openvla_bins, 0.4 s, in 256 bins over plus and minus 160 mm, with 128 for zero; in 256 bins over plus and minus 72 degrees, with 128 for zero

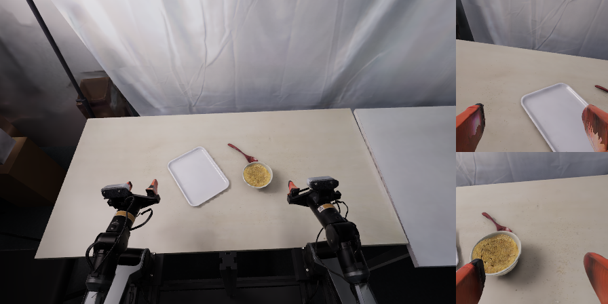R 250 103 810, -16 -47 87, 99 -7 14, 87. L -284 108 816, 7 -58 81, 98 -10 -16, 81. Camera 966, -2 -57 -82

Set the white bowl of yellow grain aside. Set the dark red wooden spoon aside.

100 72 136 110 131 109 189 177 95 140 102 148 119 162
